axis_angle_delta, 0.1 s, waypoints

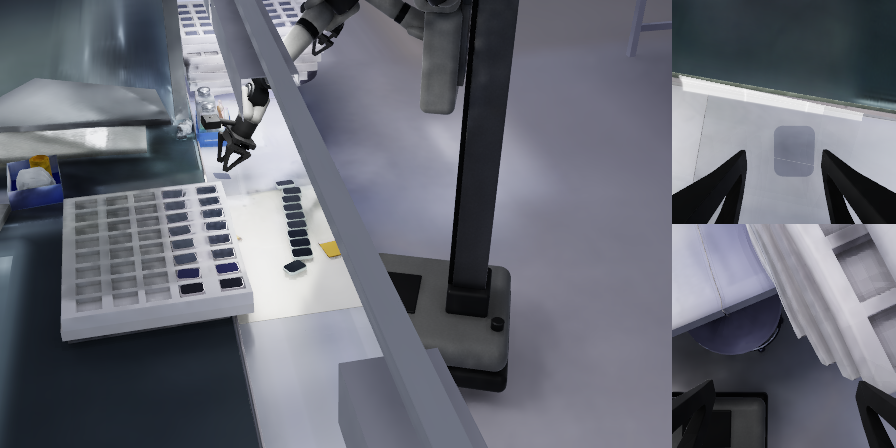R 433 -307 145, 50 -1 -86, 0 -100 2, 89. L 542 330 58, 46 27 -85, 56 -83 3, 48. Base. Camera -114 2150 1079, 17 -83 -53, -98 -20 0

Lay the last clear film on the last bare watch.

right position: 0.0 0.0 0.0; rotation: -0.78 -0.57 0.26 0.6
left position: 0.6 -0.8 -0.6; gripper: 4.9
base: 0.0 0.0 0.0
